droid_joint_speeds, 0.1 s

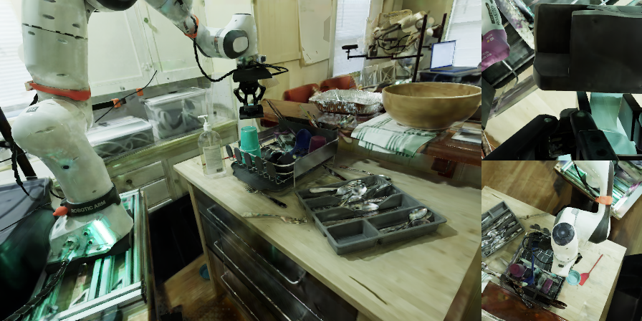R joints -4 19 27 -106 -1 132 -46, 606 261 255, 7 16 -98, -93 37 -1, 24. Camera 203 -671 490, 30 85 -43, 92 -38 -10

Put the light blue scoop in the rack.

[-0.23, 0.12, 0.08, 0.13, -0.03, -0.19, -0.84, 1.00]
